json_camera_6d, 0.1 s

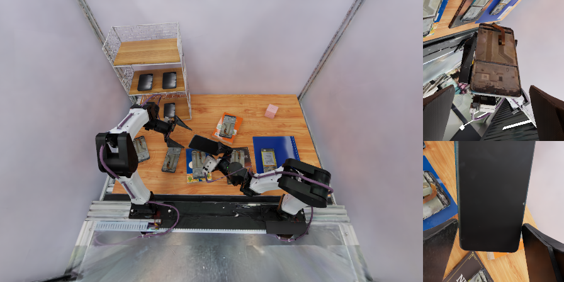R 17 45 813, -62 -62 48, 48 -78 -39, 76. L -124 -16 792, 84 32 43, 43 -88 -20, 84. Camera 864, -1 -51 -86
{"right": {"position": [0.017, 0.045, 0.813], "rotation": [-0.617, 0.014, -0.787, 0.484, -0.782, -0.393], "gripper": 0.076}, "left": {"position": [-0.124, -0.016, 0.792], "rotation": [-0.316, -0.361, 0.877, 0.435, -0.877, -0.205], "gripper": 0.084}}

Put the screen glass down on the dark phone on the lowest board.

{"right": {"position": [-0.006, 0.030, 0.795], "rotation": [-0.556, 0.102, -0.825, 0.486, -0.765, -0.422], "gripper": 0.061}, "left": {"position": [-0.124, -0.016, 0.792], "rotation": [-0.316, -0.361, 0.878, 0.435, -0.877, -0.204], "gripper": 0.084}}
